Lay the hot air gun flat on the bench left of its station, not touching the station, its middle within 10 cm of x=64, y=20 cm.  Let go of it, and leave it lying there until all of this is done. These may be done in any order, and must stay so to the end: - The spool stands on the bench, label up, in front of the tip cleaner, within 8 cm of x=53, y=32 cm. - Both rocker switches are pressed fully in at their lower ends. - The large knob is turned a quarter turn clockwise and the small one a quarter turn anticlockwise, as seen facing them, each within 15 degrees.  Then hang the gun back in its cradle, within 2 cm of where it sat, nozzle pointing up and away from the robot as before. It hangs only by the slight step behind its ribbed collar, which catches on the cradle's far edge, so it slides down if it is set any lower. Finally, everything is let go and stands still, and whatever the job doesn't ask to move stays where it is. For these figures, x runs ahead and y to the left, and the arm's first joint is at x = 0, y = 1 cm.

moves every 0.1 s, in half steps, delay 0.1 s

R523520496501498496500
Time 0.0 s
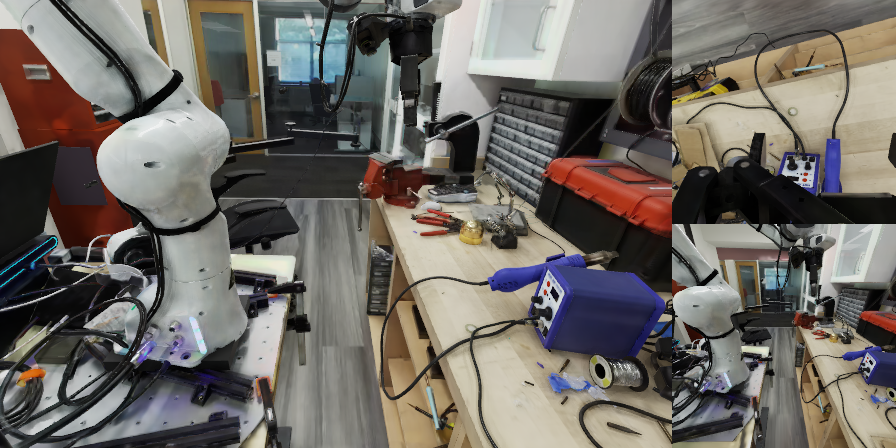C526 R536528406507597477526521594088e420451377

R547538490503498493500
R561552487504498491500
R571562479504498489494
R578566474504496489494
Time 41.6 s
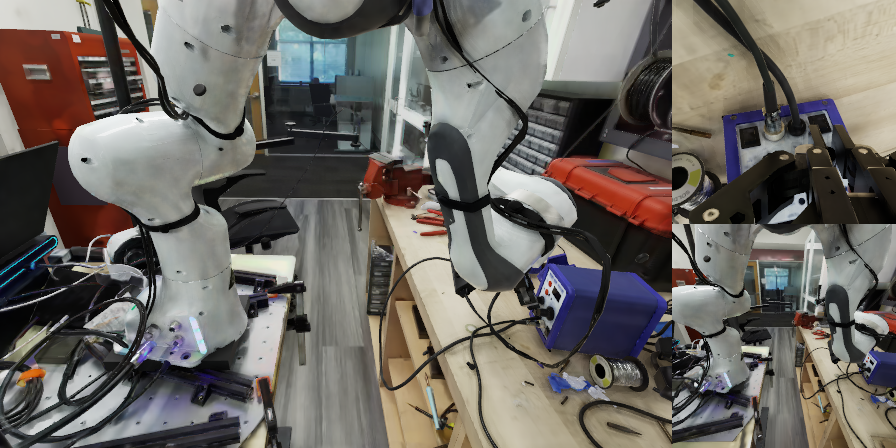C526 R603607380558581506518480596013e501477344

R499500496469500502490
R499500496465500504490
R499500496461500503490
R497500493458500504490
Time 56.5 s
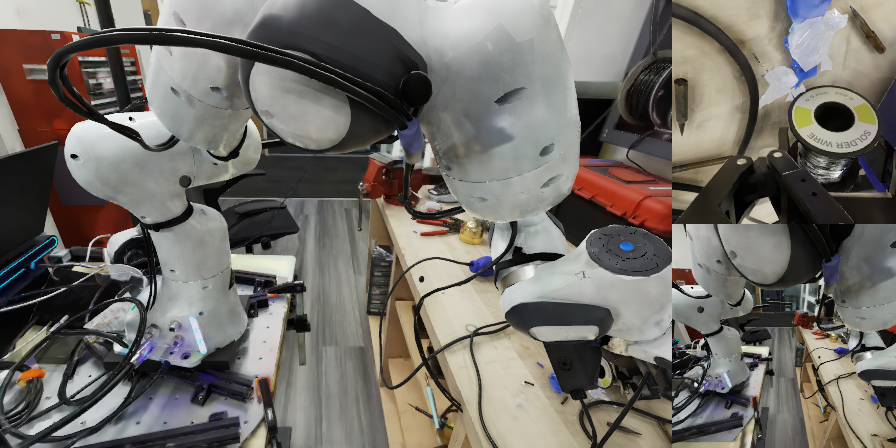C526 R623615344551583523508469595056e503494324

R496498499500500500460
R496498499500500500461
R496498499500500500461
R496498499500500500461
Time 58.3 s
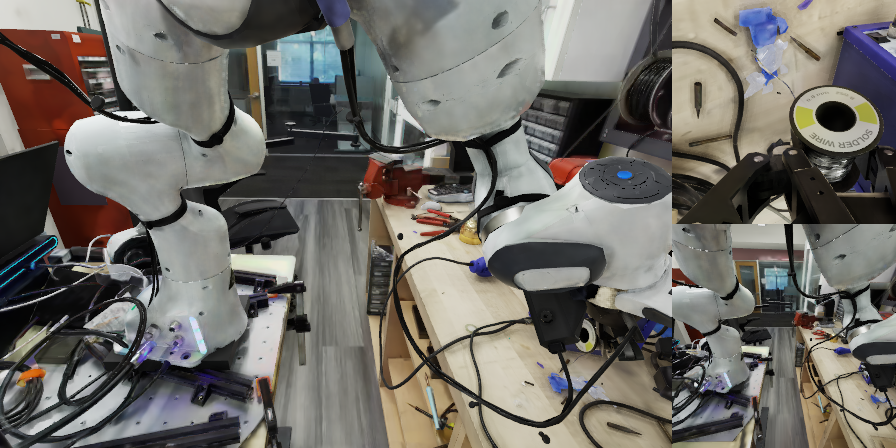C526 R608597346546585525514465593040e488476324

R415456521510510520490
R434460514507508516490
R437458523508510520490
R438456537512514523490
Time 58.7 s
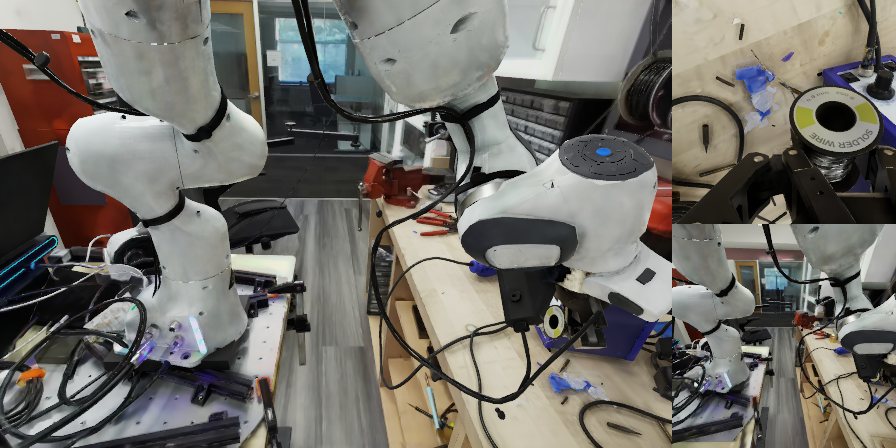C526 R597593348540587528520462590040e480470326

R438454549516516525490
R449452564517516530490
R460454574516518532490
R477458569515516527490
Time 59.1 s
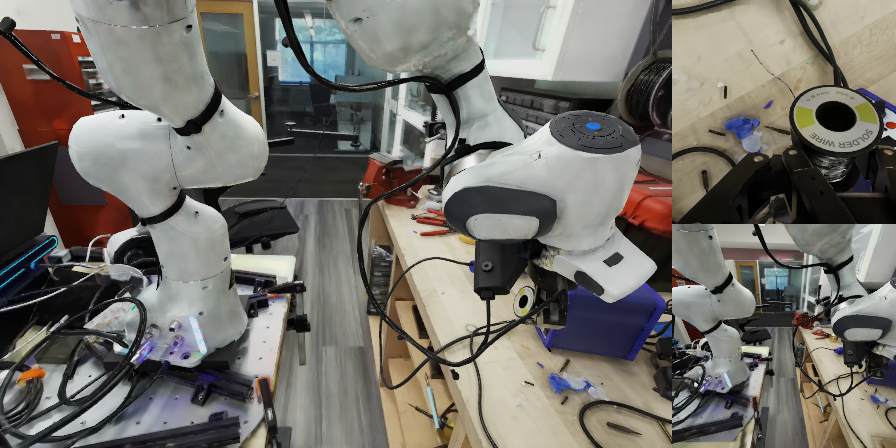C526 R586590356530589533531458585040e475464329

R486458577517518528490
R491458582519518530490
R498460575518518526490
R505458582518518526490
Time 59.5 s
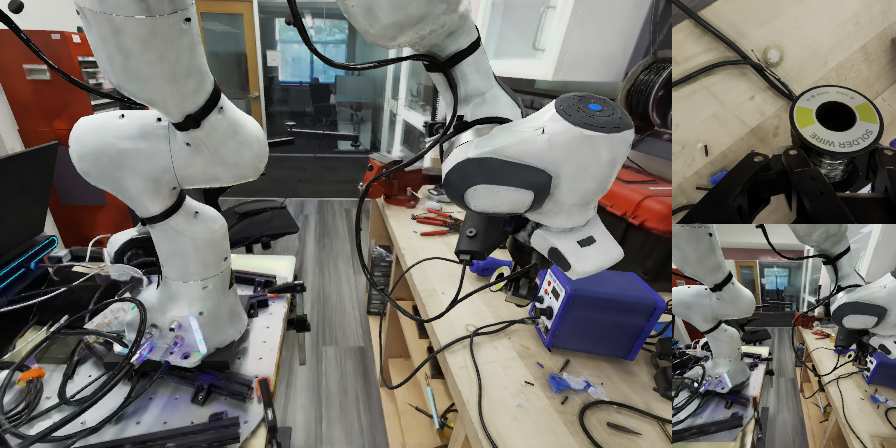C526 R580588367519590538545457579040e474461334

R510454589519518528490
R515452584520516524490
R518452591522516524490
R517452595523518527490
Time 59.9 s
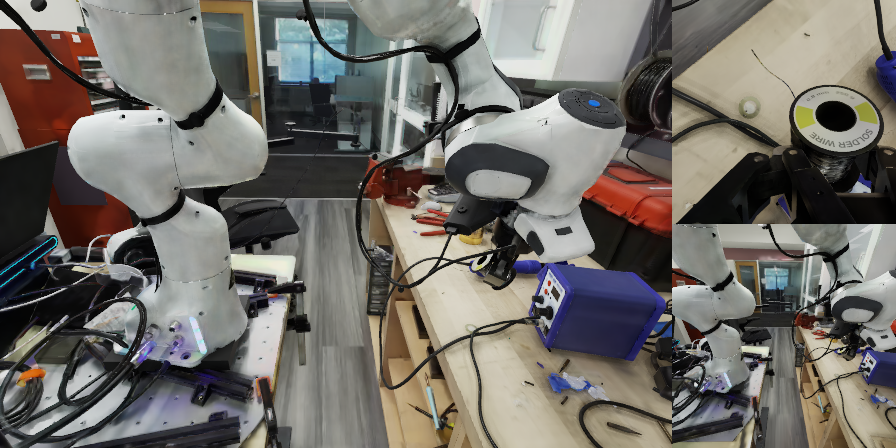C526 R576587379510590543557459571040e475461337

R518456589522516524490
R518458597524516525490
R519462603526516525490
R522466600528516526490
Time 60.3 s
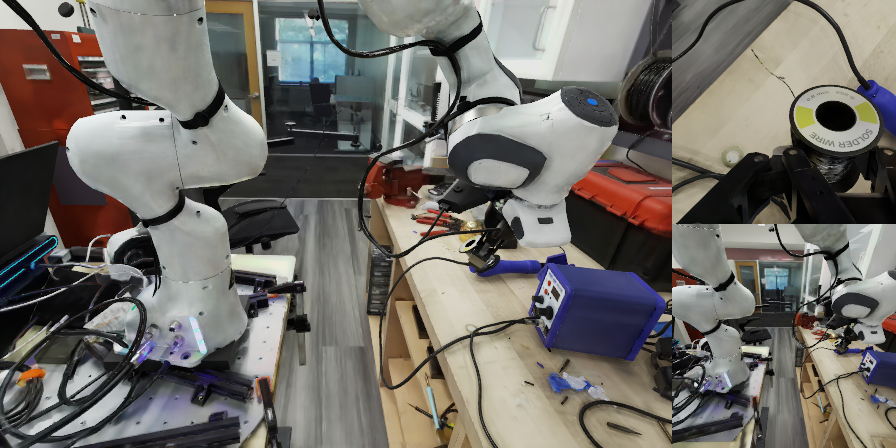C526 R573586390502587549568463563040e478461339

R523472604530516526490
R525476606531516528490e552534494
R527480607532516526490e554536492
R528484611532516526490
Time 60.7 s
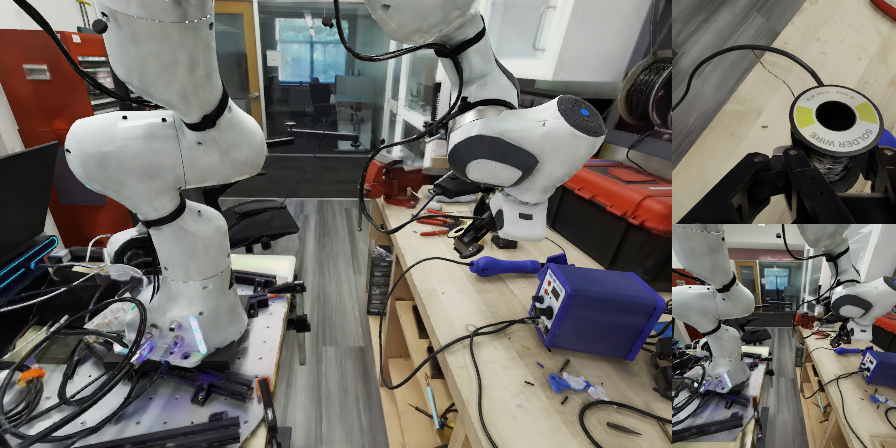C526 R571586403495583556578468554040e482463340

R527486615529518528490
R527490617531518528490
R526494619531518528490
R529498617531518528490
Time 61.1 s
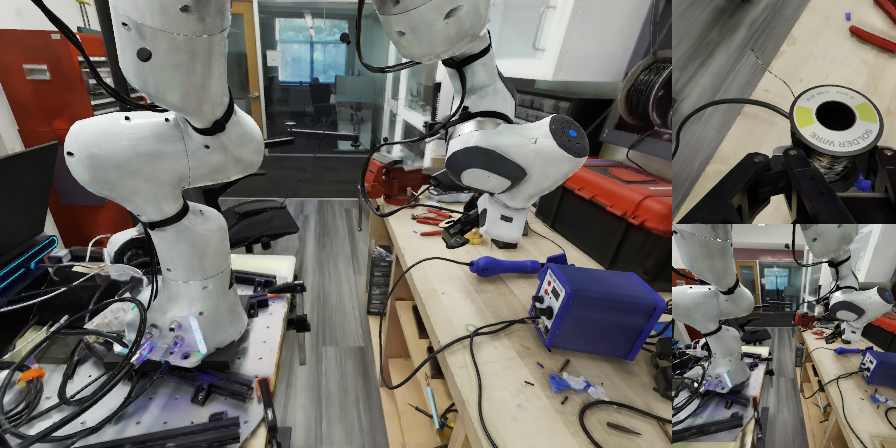C526 R569588417489577563586475545040e488467340

R533504618531518528490
R538498593527514519490
R540502593525516519490
R539504597527518521490
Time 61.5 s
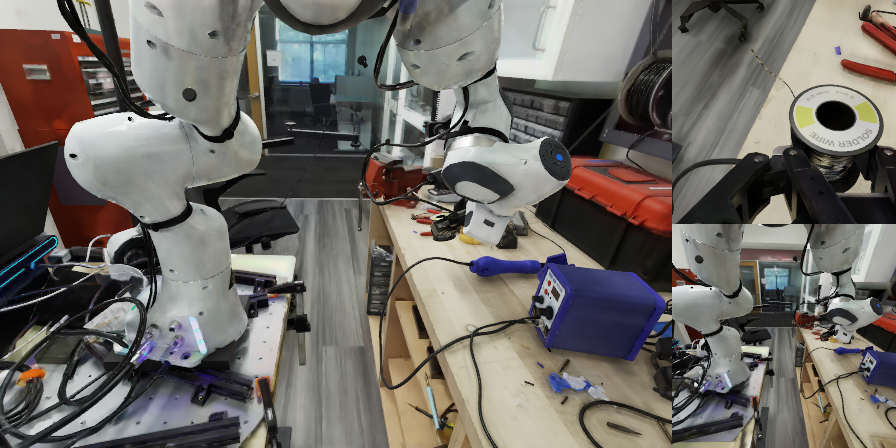C526 R567591430483569570591483538040e496474339

R539508609526520523490
R538504593523516519490
R537510595523516521490
R537516596525518521490
